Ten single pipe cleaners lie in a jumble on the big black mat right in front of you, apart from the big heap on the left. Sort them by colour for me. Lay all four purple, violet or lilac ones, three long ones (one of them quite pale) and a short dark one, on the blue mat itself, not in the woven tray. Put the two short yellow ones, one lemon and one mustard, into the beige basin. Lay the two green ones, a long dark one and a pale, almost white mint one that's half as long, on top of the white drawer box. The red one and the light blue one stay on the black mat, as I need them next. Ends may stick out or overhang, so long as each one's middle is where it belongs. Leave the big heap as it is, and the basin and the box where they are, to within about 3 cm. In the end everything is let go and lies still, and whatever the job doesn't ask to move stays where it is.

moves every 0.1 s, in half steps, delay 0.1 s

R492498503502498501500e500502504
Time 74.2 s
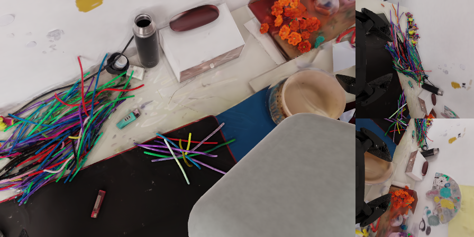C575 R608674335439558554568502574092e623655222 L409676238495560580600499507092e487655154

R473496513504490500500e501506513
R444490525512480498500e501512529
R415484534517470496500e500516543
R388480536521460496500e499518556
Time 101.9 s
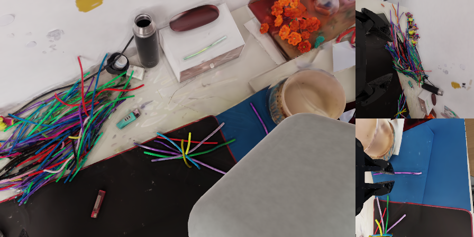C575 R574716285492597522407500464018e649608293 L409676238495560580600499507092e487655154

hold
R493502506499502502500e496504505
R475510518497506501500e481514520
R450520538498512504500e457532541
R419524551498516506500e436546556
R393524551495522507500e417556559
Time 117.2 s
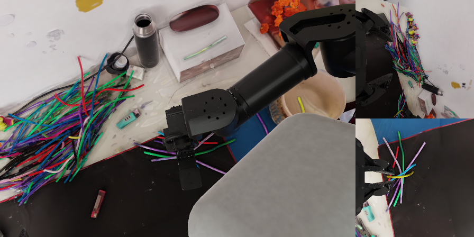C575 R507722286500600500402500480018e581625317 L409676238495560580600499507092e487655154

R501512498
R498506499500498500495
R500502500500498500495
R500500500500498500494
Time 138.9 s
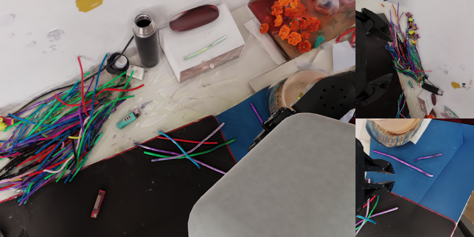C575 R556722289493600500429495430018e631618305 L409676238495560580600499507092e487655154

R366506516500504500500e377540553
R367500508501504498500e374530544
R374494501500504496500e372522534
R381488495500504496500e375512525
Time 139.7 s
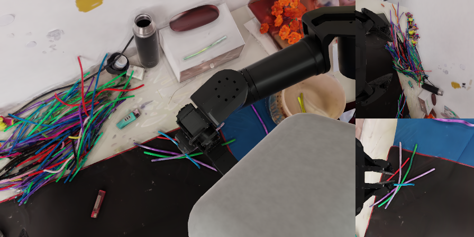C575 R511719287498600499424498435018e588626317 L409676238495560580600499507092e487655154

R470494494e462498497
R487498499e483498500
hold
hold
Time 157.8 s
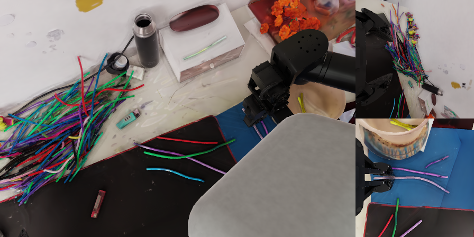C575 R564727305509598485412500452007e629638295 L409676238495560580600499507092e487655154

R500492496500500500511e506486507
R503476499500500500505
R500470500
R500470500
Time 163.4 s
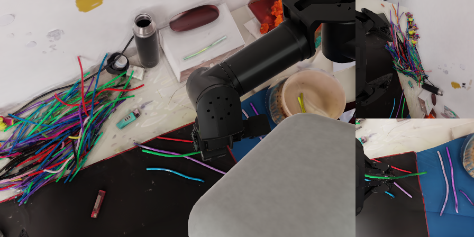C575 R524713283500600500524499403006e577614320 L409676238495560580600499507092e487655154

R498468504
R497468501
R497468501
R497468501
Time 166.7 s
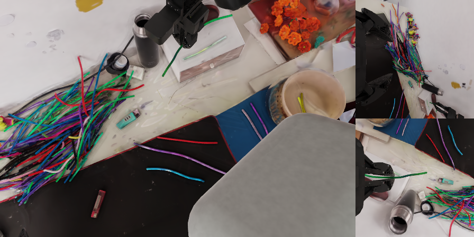C575 R512690357496600498429498570006e577578322 L409676238495560580600499507092e487655154

R546480547503536493500e502484496
R533484531500526494500e499490497
R519490516499516497500e499494497
R506496507e500496500
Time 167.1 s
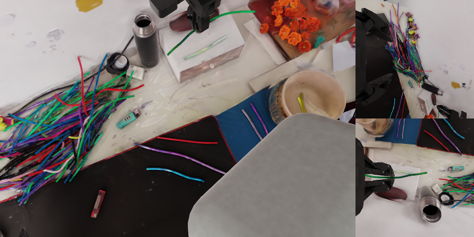C575 R519686364499600499444500583006e577576322 L409676238495560580600499507092e487655154

hold
hold
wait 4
R501512498
R501524498
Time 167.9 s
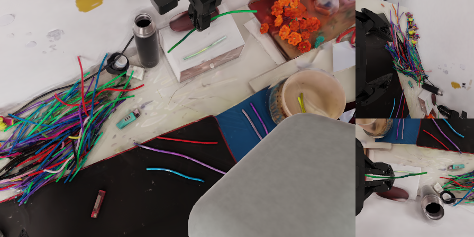C575 R519687364499600500445500583006e577576322 L409676238495560580600499507092e487655154

R501532498
R501524498
R500524500
R500528500
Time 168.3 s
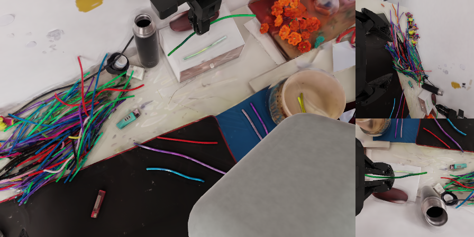C575 R519691364499600499445500583006e576579322 L409676238495560580600499507092e487655154

R501534498
R501534498
R500532500
R503522499
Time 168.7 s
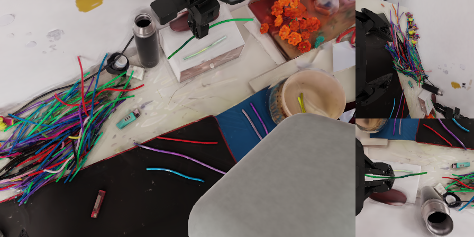C575 R519698364499600499445500583006e575583322 L409676238495560580600499507092e487655154

R503522499
R500526500
R501534498
R501534498
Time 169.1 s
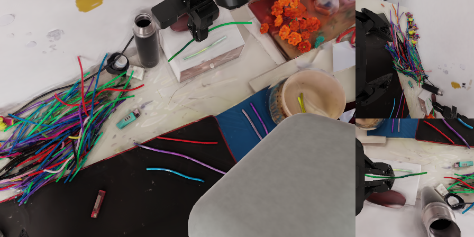C575 R519702364499600499445500583006e574586323 L409676238495560580600499507092e487655154

R501534498
R500522500e506524502
R501512498e507518503
R498508499
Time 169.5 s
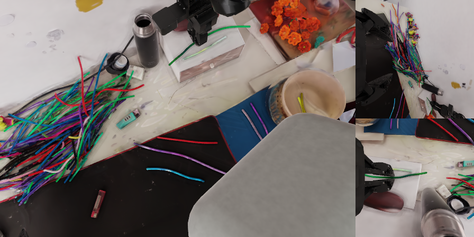C575 R519707364499600499444500583006e573590323 L409676238495560580600499507092e487655154

R500506500500500500514
R502504501500498500513
R501490498500498500511
R499478497
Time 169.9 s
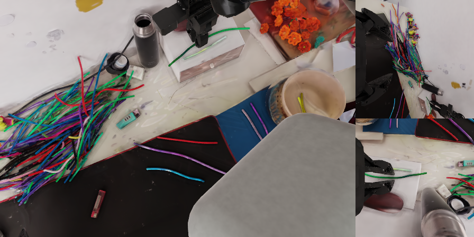C575 R519707364499600499444500583017e574590323 L409676238495560580600499507092e487655154

R500468500
R500472500
R499478491
R499478482
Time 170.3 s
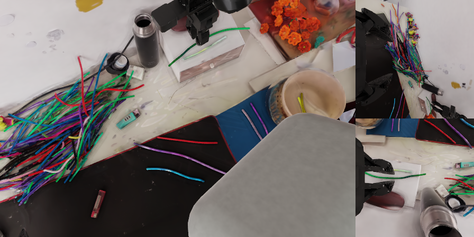C575 R519702363500600499444500583018e575586323 L409676238495560580600499507092e487655154

R496476479
R495476481
R495476481
R495480485
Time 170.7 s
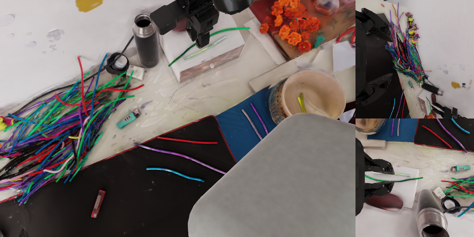C575 R519698359500600499444501583018e577583323 L409676238495560580600499507092e487655154

R497488492e510498502
R499496497e510504502
hold
hold
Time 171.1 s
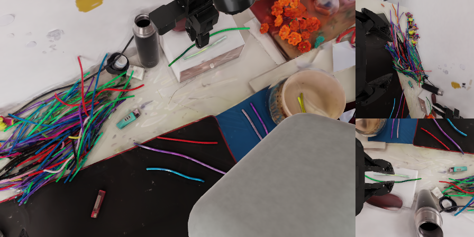C575 R518696358499600500444500583018e578582323 L409676238495560580600499507092e487655154

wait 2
R499502497500498500500e500502500
R490506494502490501500e498504499
R477512482501480503500e496508500
R463518468500470504500e491514501
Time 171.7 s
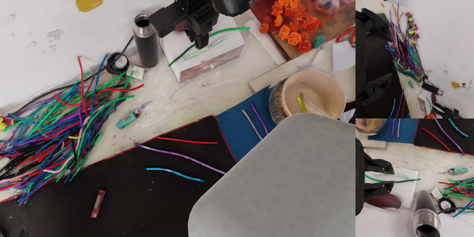C575 R516697357499600500439499579018e577583323 L409676238495560580600499507092e487655154

R454524455500460504500e487518499
R448528442500450504500e485522500
R448532427500442504500e483526500
R448534412498438504500e481528499
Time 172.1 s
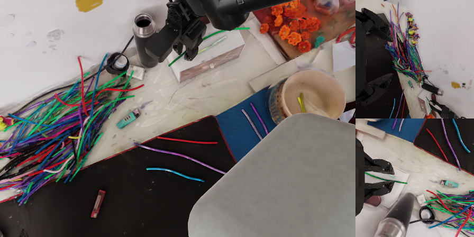C575 R506702347495600501416495554018e575587323 L409676238495560580600499507092e487655154

R451536398497432503500e479530498
R457536388497428503500e480532496
R471536380497426503500e482534497
R481536373497422503500e483534495
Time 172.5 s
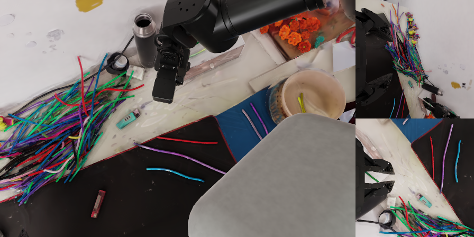C575 R498709326494600497400494505018e572593322 L409676238495560580600499507092e487655154

R494534372497422501500e481536494
R505532377498422499500e481536492
R515530385498424499500e481536492
R522528399500428500500e484534491
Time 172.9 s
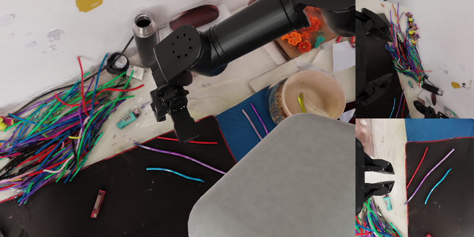C575 R499716302497600493413494451018e568600321 L409676238495560580600499507092e487655154

R527524412503432499500e484532491
R529522423504436500500e484530491
R526518437504442500500e487528490
R525516450504450500500e489524491
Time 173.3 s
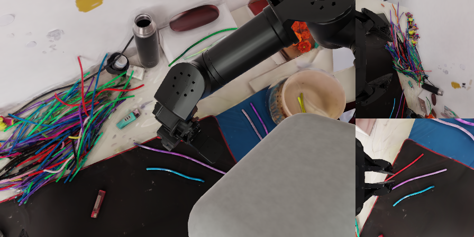C575 R505720287500600496445497417018e566606319 L409676238495560580600499507092e487655154

R518514462504458500500e490520492
R516512472504466500500e490518492
R510508480504474502500e493512495
R505504487502484501500e497506497
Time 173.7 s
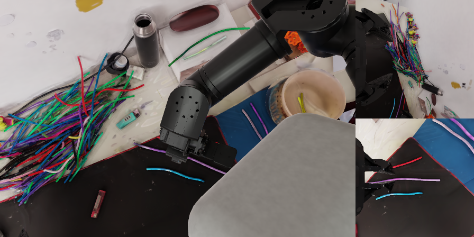C575 R508723282500600500467500406018e564609318 L409676238495560580600499507092e487655154

R501500492500494500500e496504498
hold
hold
hold
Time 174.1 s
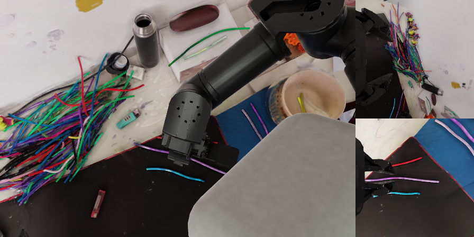C575 R508723281500600500469500405018e564610318 L409676238495560580600499507092e487655154

hold
R501512498
R501524498
R501528498
R500524500500498500500
R500518500e509532493
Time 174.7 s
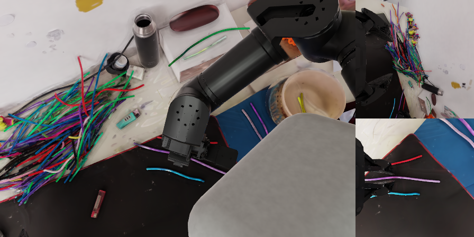C575 R508727281499600500470500405018e564613317 L409676238495560580600499507092e487655154

R502514501e513534495
R501508498498502499495
R500504500500502500495
R501504503500502500494
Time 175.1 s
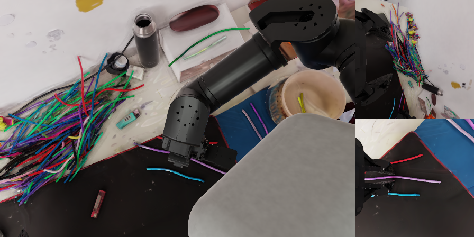C575 R508728280500600500471500404015e564616316 L409676238495560580600499507092e487655154

R501504503501500498494
R502504505501500498495
R503504508502500501495
R503504508502502501495
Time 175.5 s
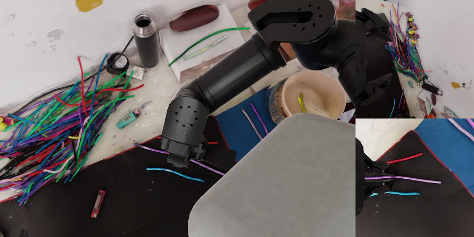C575 R508728280500600499471499404008e564616316 L409676238495560580600499507092e487655154

R503504508501502498495
R504504506501500498495
R504504506
R504504506
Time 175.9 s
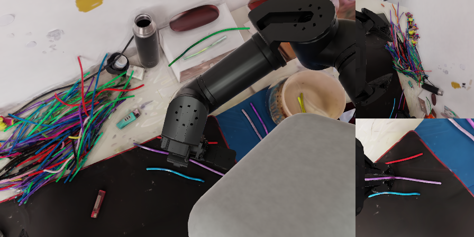C575 R508728280500600499471499404005e564616316 L409676238495560580600499507092e487655154

R504496506502500501507
R504488506
R501478503
R496470498e513500505
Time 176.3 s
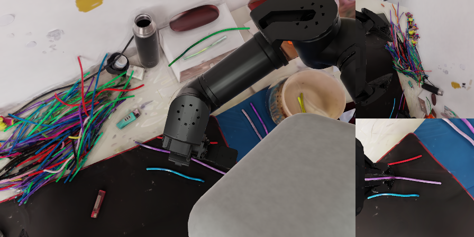C575 R509727281501600500471500404005e566616317 L409676238495560580600499507092e487655154

R494466500e516502504
R496466494
R497468492
R496480498
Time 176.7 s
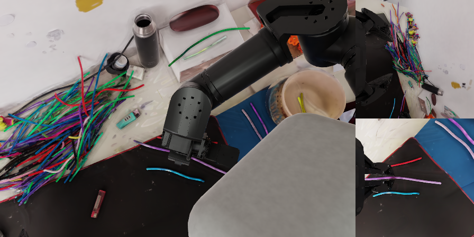C575 R509721281500600500470500404005e567615318 L409676238495560580600499507092e487655154

R496490500
R498496499
R498496499
R498496499
R498496499
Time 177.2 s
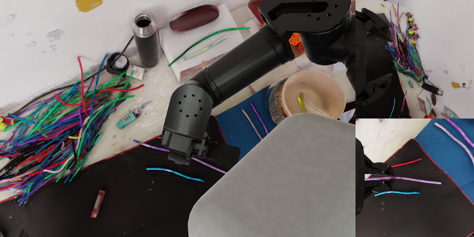C575 R508720281500600500471500404005e568614318 L409676238495560580600499507092e487655154

hold
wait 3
R511502509501504498500e509496504
R543510537503516497500e540488514
R584518569503534497500e581476524
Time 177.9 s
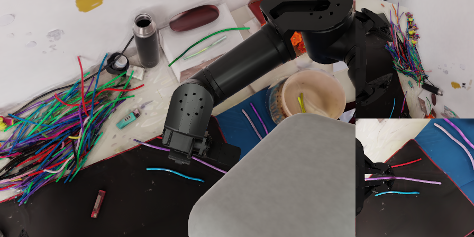C575 R511720284500600501466501406005e574612320 L409676238495560580600499507092e487655154

R625520586504546495500e618464529
R648514582504556495500e640458518
R652508562503560499500e650456503
R642500539501560503500e648460487
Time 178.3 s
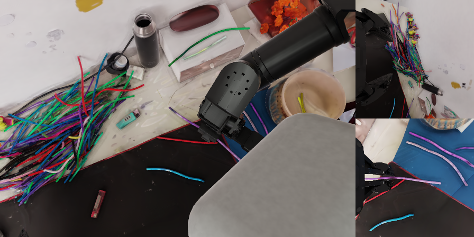C575 R537723300502600502433503426005e596606322 L409676238495560580600499507092e487655154

R620494519498556504500e631466476
R587490503498546504500e602476473
R551492497498528504500e563486478
R519496495497510501500e525496491
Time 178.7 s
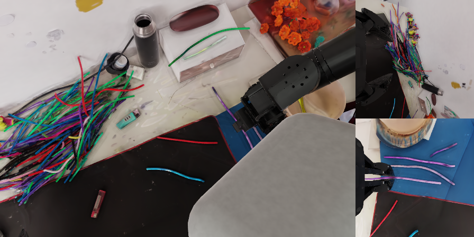C575 R555722302499600501413500451005e617601319 L409676238495560580600499507092e487655154

R504500502
hold
R503502499
R503502499
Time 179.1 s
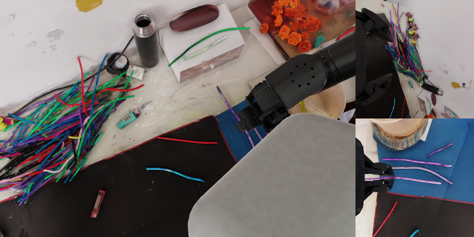C575 R556721302499600501412500452005e619601318 L409676238495560580600499507092e487655154

R503502499
hold
R502514501
R502526501
R500528500
R501520498
R501512498
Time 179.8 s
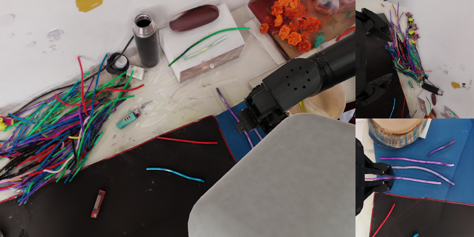C575 R556726302499600501412500452005e617602319 L409676238495560580600499507092e487655154

R500506500502500501514
R500504500502500501514
R501490498500500500511
R501478498500500500505
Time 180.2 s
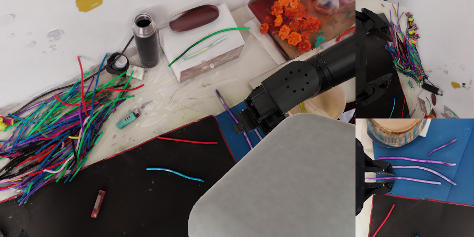C575 R556726302499600501412500452017e617603318 L409676238495560580600499507092e487655154

R499480502
R497478501
R499472502
R497468503
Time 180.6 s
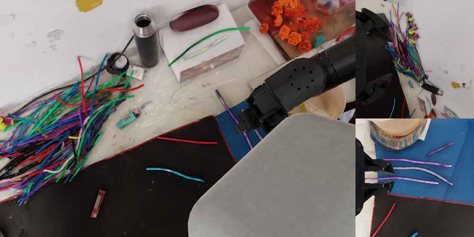C575 R556722301500600501412500452018e619601318 L409676238495560580600499507092e487655154

R497476503
R497476503500500500532
R497472501500500500532
R497476503501500503525
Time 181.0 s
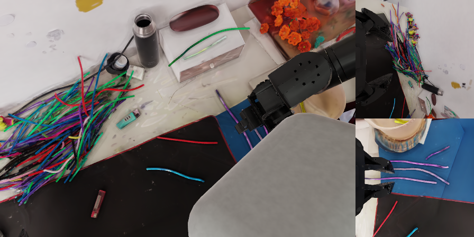C575 R556717302500600501412501452041e621598317 L409676238495560580600499507092e487655154

R497476501499500502510
R499472502
R496468505
R497476503
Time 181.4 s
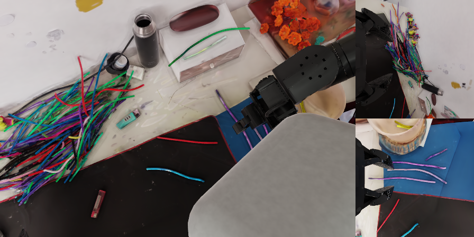C575 R556712302500600501412500452050e623596316 L409676238495560580600499507092e487655154

R497488503
R497496501
hold
hold
